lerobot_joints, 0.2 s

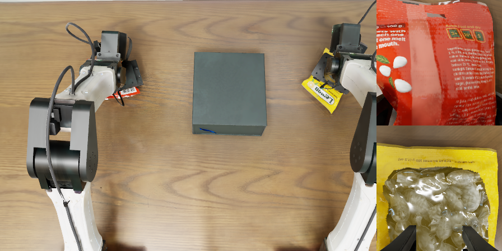R joints -6 127 86 -25 11 26, 494 -344 22, 36 -25 -90, -57 -82 0, 35. L joints -5 126 82 -23 -9 -21, 489 244 18, 40 14 -91, 33 -95 0, 81. Camera 37 30 917, 33 2 -94, 0 -100 -2
{"right_j1.pos": -6.2, "right_j2.pos": 127.4, "right_j3.pos": 86.0, "right_j4.pos": -24.7, "right_j5.pos": 11.5, "right_j6.pos": 26.1, "right_grip.pos": 39, "left_j1.pos": -4.7, "left_j2.pos": 125.6, "left_j3.pos": 82.0, "left_j4.pos": -23.2, "left_j5.pos": -9.1, "left_j6.pos": -20.6, "left_grip.pos": 91}

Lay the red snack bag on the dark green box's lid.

{"right_j1.pos": -5.9, "right_j2.pos": 123.0, "right_j3.pos": 90.0, "right_j4.pos": -33.7, "right_j5.pos": 11.4, "right_j6.pos": 25.8, "right_grip.pos": 35, "left_j1.pos": -5.1, "left_j2.pos": 121.0, "left_j3.pos": 86.4, "left_j4.pos": -32.3, "left_j5.pos": -8.9, "left_j6.pos": -20.2, "left_grip.pos": 87}
